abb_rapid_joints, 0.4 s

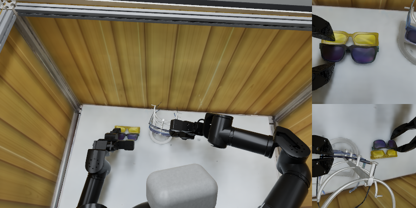R joints -80 -44 100 -109 -47 39 13, 463 -28 120, 26 50 -83, 97 -12 23, 4. L joints 4 21 -6 -106 -64 9 -63, 460 250 24, 48 -15 -86, -87 1 -49, 46. Camera 41 60 1270, 45 -1 -89, 2 -100 1
T_ROB_R: MoveAbsJ [-79.7,-43.6,99.6,-109.3,-47.1,38.6,13.5], vmax, fine, tool0;
T_ROB_R: g_MoveTo 4.4;
T_ROB_L: MoveAbsJ [3.9,21.4,-6.3,-105.5,-63.7,9.2,-63.4], vmax, fine, tool0;
T_ROB_L: g_MoveTo 46.4;

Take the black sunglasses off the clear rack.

T_ROB_R: MoveAbsJ [-80.1,-43.7,99.5,-109.9,-47.4,39.3,13.4], vmax, fine, tool0;
T_ROB_R: g_MoveTo 0.0;
T_ROB_L: MoveAbsJ [4.5,21.7,-6.0,-106.6,-63.7,9.4,-64.1], vmax, fine, tool0;
T_ROB_L: g_MoveTo 46.9;
